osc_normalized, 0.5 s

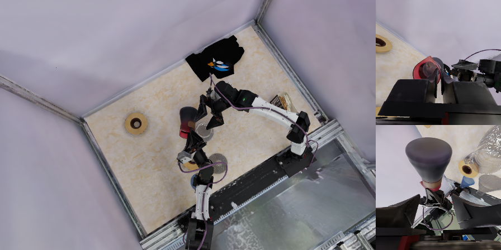R 367 57 250, 11 83 -55, -52 -42 -74, 90. L 360 126 257, 99 1 14, -10 -67 74, 6. Camera 188 241 1441, 17 -10 -98, -52 -85 0

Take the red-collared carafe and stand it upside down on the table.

[0.003, -0.002, -0.003, -0.002, -0.001, 0.005, -0.99, -0.027, -0.050, 0.013, -0.058, -0.041, 0.018, 1.00]
